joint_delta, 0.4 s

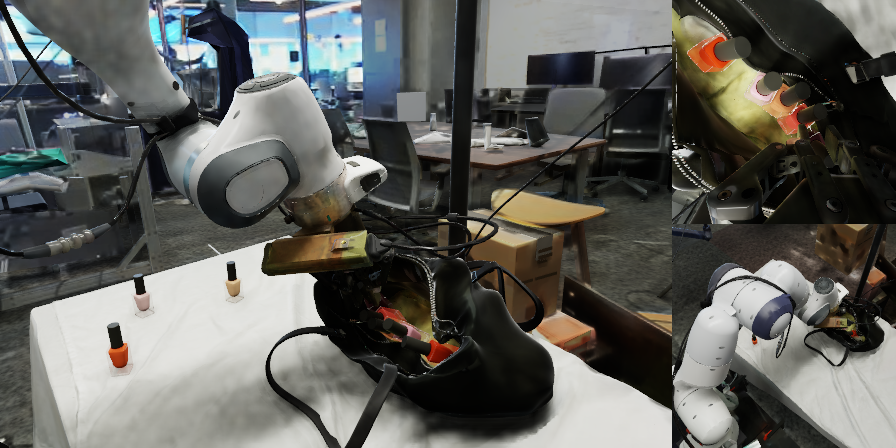R joints -3 29 5 -119 4 173 -42, 688 27 104, 42 5 -91, -56 80 -21, 24. Camera 319 -477 421, 51 80 -31, 84 -55 -4

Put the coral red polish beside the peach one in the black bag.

R485415491425509448520526
